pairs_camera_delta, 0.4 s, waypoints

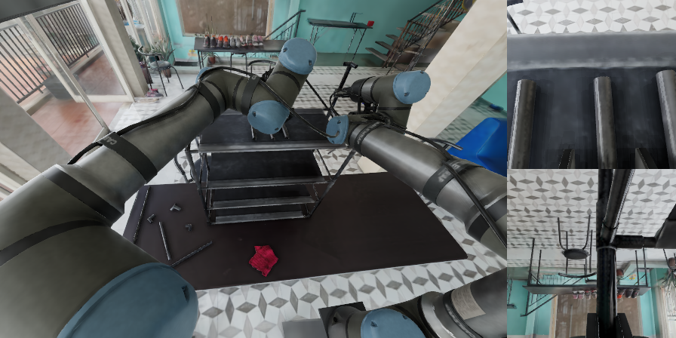R 344 -305 725, -17 -32 93, -98 9 -15, 15. L 58 -169 665, -10 19 98, 99 -4 11, 47. Camera 952, 6 -65 -76

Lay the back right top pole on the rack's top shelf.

R: position x=+1 y=-18 z=-21 rotation rx=+0.3 ry=+0.0 rz=+0.0 grip=-14 | L: position x=+0 y=+0 z=+0 grip=-1
